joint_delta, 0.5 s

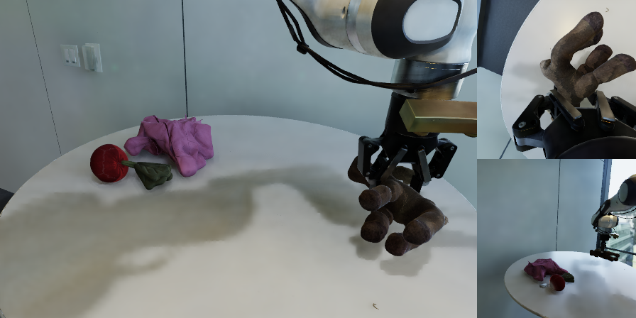R joints -21 16 -24 -104 8 120 -71, 462 -430 73, 2 0 -100, -38 92 0, 62. Camera -64 -363 352, 84 33 -44, 38 -92 3

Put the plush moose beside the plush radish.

R520439499489459445544460
